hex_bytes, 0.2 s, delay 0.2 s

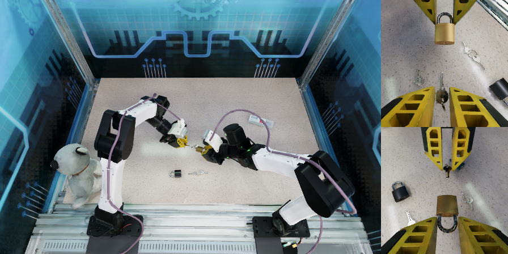R 56 843 440, -70 63 34, 44 0 90, 20. L -35 861 486, 70 63 -34, -43 0 -90, 14. Camera 938, -1 83 55, 100 1 0

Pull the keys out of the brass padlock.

6CA8767E17F88AB80EFFF7EC7B59017F57A37E2E41
